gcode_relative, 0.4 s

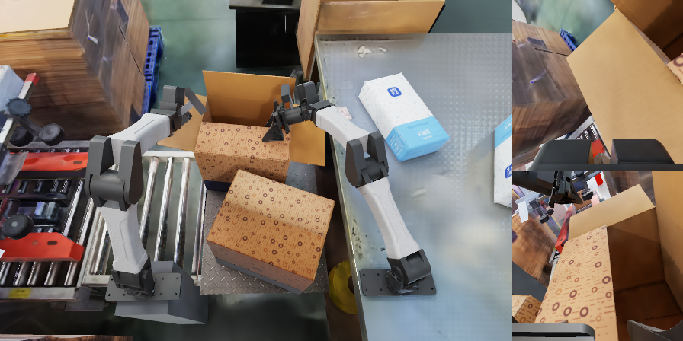R 510 -4 323, -4 94 -33, 91 -11 -41, 74. L 514 349 387, 66 25 -71, -49 -58 -66, 0. Camera -122 46 1212, 48 -1 -88, -2 -100 0

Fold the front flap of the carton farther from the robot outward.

T1 G91 G1 X-1.0 Y-0.5 Z16.8 A-0.2 B1.0 C-0.1 S73.7
T2 G91 G1 X-4.1 Y-9.6 Z8.3 A-0.7 B-0.1 C-1.0 S0.0
